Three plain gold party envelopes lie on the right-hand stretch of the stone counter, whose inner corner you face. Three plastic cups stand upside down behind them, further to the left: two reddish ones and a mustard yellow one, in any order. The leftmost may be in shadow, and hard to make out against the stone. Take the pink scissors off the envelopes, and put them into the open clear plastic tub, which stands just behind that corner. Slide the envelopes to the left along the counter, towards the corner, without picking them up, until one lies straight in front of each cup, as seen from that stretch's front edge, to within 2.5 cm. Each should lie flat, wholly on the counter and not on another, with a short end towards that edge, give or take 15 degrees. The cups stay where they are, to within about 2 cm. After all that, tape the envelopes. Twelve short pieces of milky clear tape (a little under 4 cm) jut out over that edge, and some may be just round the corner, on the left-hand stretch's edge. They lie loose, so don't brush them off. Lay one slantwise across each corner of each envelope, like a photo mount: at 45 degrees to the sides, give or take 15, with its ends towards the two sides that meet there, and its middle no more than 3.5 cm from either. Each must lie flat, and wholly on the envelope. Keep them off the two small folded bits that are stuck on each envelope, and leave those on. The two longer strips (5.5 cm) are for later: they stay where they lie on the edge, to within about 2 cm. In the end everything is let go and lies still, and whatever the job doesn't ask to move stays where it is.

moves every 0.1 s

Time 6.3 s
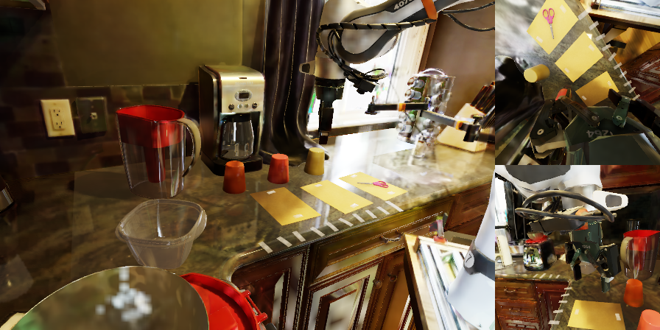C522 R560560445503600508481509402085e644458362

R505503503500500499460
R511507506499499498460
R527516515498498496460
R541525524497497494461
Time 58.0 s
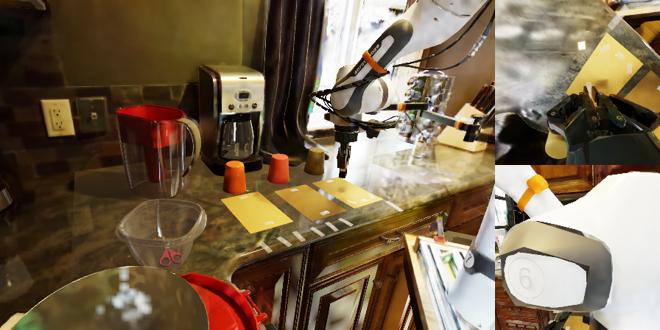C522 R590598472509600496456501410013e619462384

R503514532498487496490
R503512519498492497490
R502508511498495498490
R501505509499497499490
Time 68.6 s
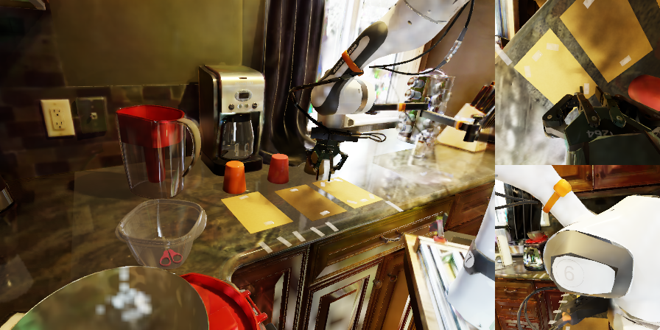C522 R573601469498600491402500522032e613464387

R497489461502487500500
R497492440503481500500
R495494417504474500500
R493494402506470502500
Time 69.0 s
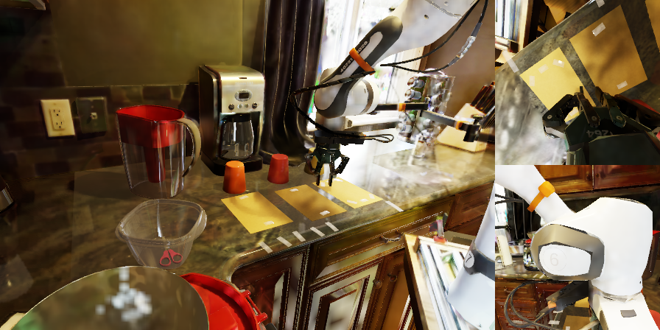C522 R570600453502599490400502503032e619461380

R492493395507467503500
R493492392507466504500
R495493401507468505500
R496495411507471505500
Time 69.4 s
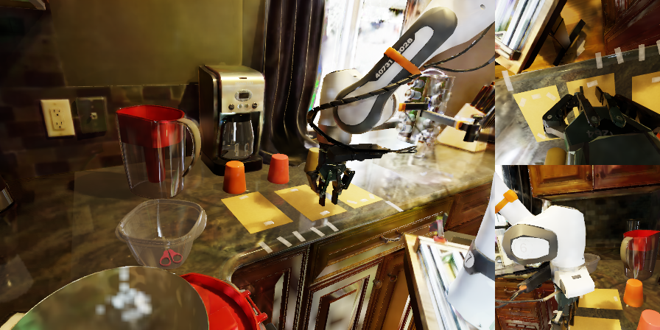C522 R565600422504600493404501470032e630458369

R499502435507478505500
R501509455506483504500
R503512477505490503500
R503513491504494502500
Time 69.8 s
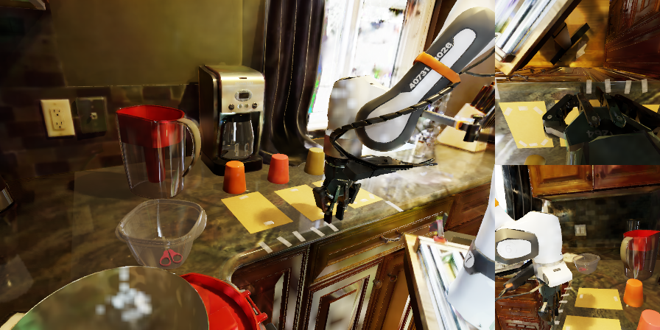C522 R564602408502600496410500456032e636458363

R502510499504497502500
R500508501504498502500
R500507502504498502500
R500506502504498501500
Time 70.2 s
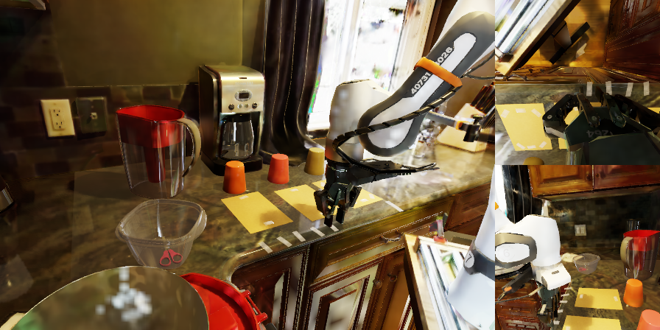C522 R564604407501600497411500455032e635458364

R500506502503498501500
R500506501503498501500
R500505501503498501500
R500504501503498501500
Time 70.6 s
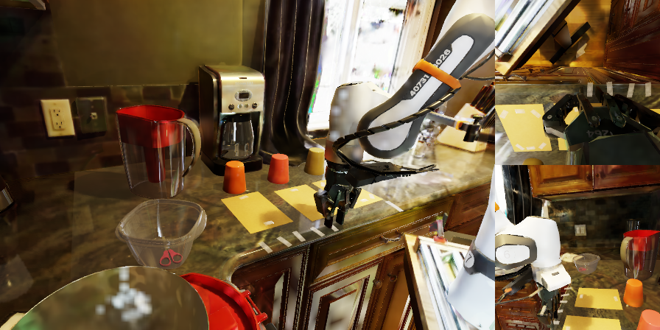C522 R564604407502600497411500455032e635458364

R500503501503499501500
R500502502503499501500
R499502502503499502500
R500502501503499501500
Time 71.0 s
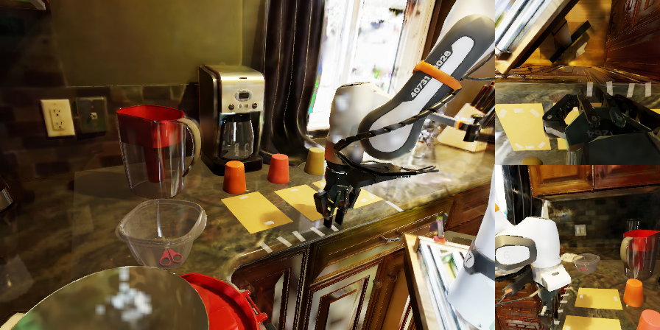C522 R564605408501600498411500454032e634458365

R501502501
hold
hold
hold
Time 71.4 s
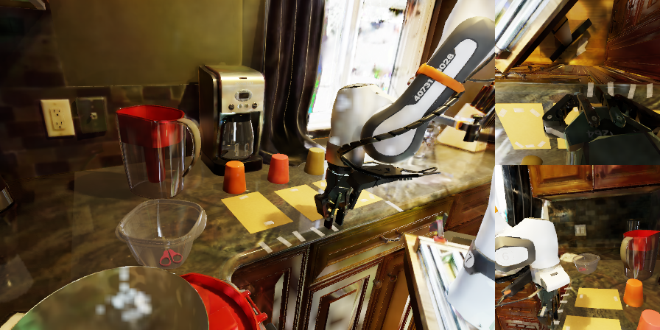C522 R564605408501600500412500453032e634458364

hold
hold
R500497499
R500496499
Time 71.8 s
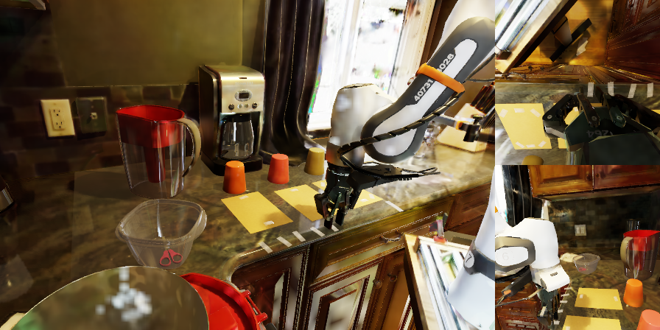C522 R564605408501600500411501454032e634458364

R500496499500500500469
R501497499500500500469
R501490499500500500472
R501484499500500500482
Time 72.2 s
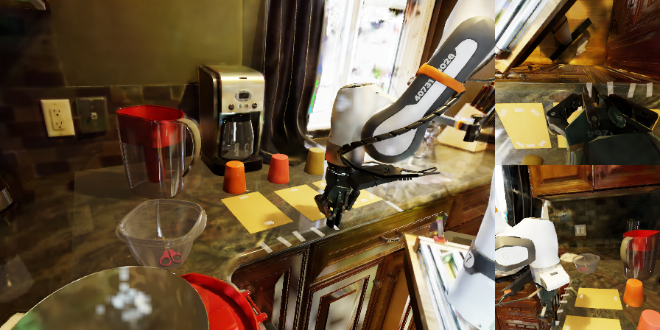C522 R564605408500600500411500454013e635458364

R503477503499503500487
R505471506499507500488
R508475517499516500488
R510481525499525500490
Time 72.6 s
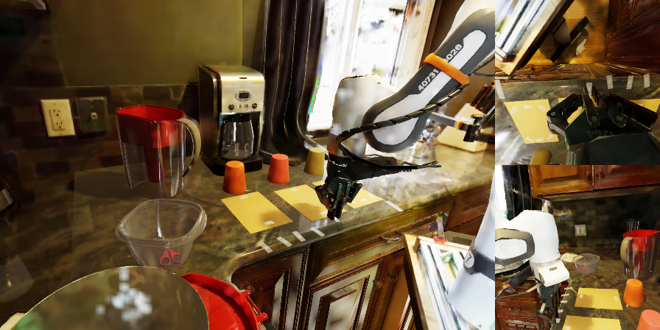C522 R565600411500600501407500463013e639458361

R513488535499534499490
R515493541498540499490
R514496541498540499490
R513500539497538499490
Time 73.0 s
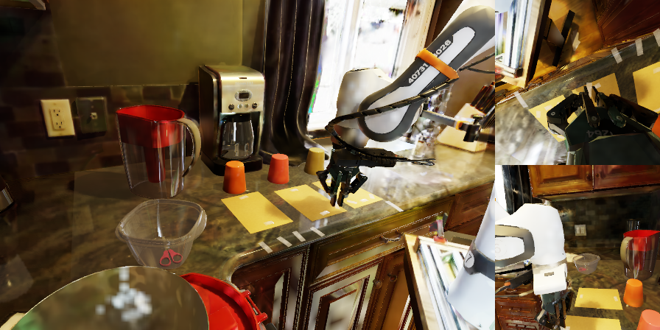C522 R570598423499600502400499500013e638458361

R508506529497529499490
R504511520496522499490
R500513511496513499490
R497513506497507500490
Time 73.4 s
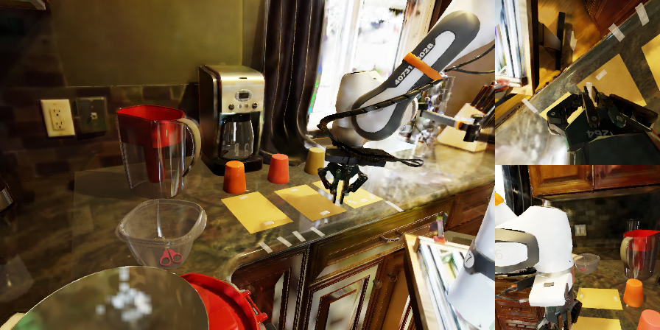C522 R573600429501600501402500521013e634458364

R496511504498504501490
R496510502498503501490
R497506502498502501490
R497503502
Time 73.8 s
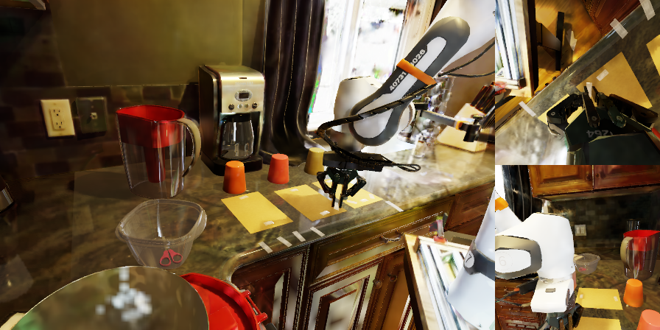C522 R573603429501600501403501523013e631458367

R497501502
R497499502
R497499502
R497499502
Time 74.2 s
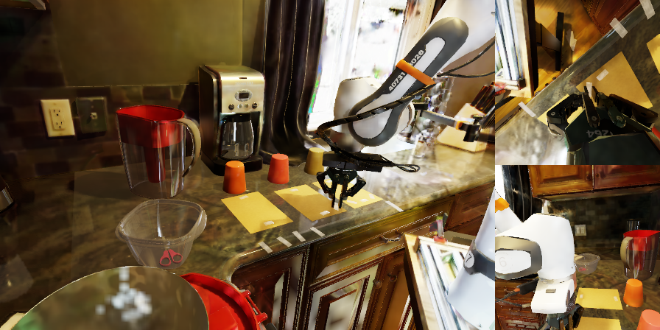C522 R573603430501600501403501523013e630458367

R497499501
R498500500
R498500499
R499500498
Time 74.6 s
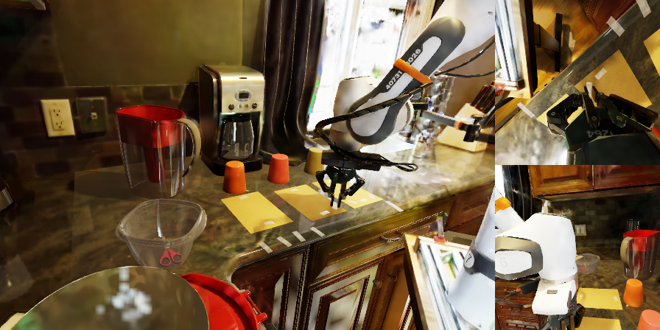C522 R572603430500600500403500525013e630458367

R500500498
hold
hold
hold
hold
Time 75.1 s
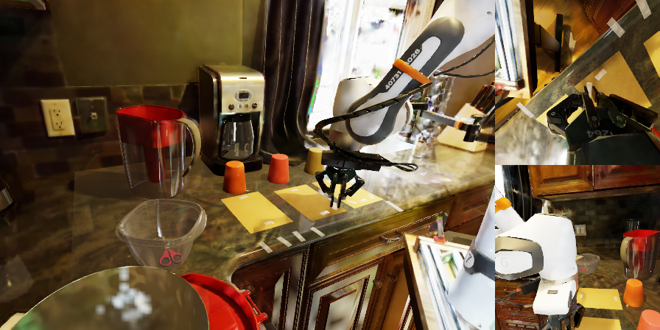C522 R572603430500600500403500524013e630458368

hold
hold
hold
R500499500500500500519
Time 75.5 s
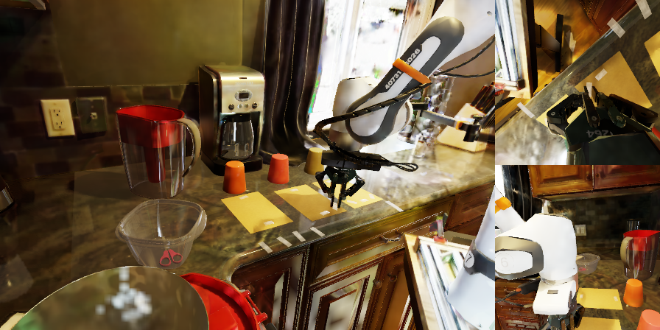C522 R572603430500600499403501524013e630458368

R500499500500500500519
R500498500500500500519
R500498500500500500510
R500492500
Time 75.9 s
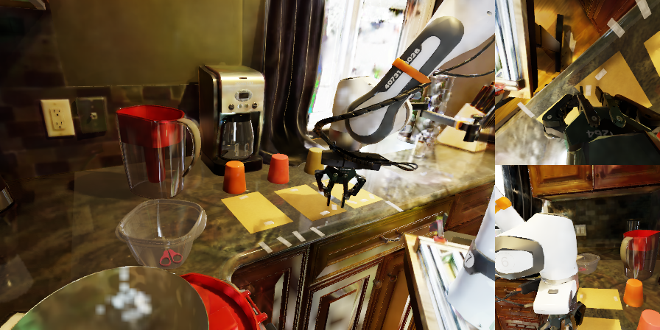C522 R572603430501600499403501524032e630458368

R500487499
R498484496500497501500
R496483492501494501500
R490487481501485501500
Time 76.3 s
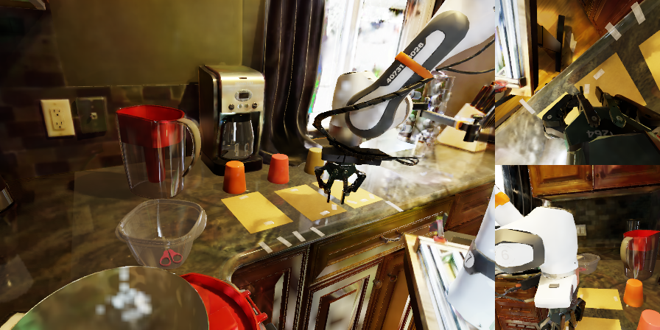C522 R571600429501600499402501520032e632458366

R484492471501477501500
R479496460501468500500
R476499453501462500500
R475499450501459500500
